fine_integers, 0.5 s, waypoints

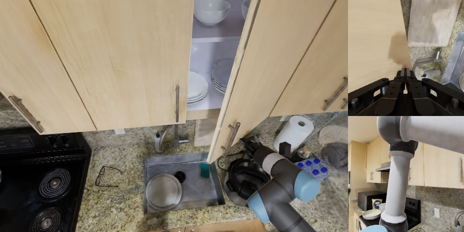R 583 -305 771, 84 26 -47, -45 -14 -88, 1. Camera 153 -6 1432, 66 -1 -75, -2 -100 0
58311,-30491,77127,-17343,12819,-7675,107

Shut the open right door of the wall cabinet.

61601,-27701,77162,-16789,13806,-8287,0
